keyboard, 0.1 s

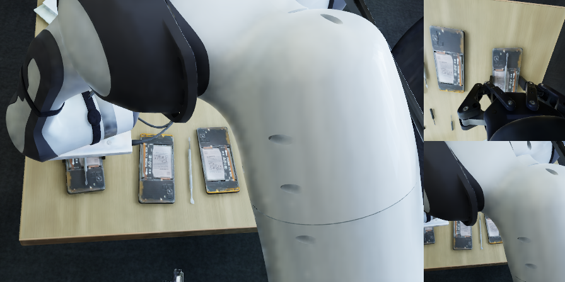R -97 839 499, 0 100 -1, -98 0 -21, 71. Camera 850, 16 82 55, 98 -19 0

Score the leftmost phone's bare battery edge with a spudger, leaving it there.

> s1 x3
